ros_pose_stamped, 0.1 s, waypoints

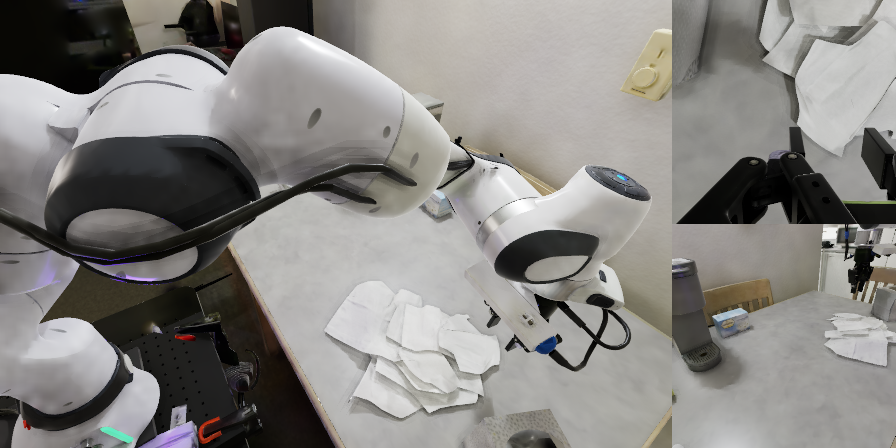R 643 -307 138, -1 3 -100, 19 98 3, 44. Camera 217 -400 686, 41 62 -67, 84 -54 0
pose: {position: {x: 0.6428, y: -0.3072, z: 0.1379}, orientation: {x: -0.095, y: -0.995, z: -0.015, w: 0.006}}
gripper: {position: 0.0441}

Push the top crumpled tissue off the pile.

pose: {position: {x: 0.6571, y: -0.3164, z: 0.0693}, orientation: {x: -0.087, y: -0.996, z: 0.002, w: -0.001}}
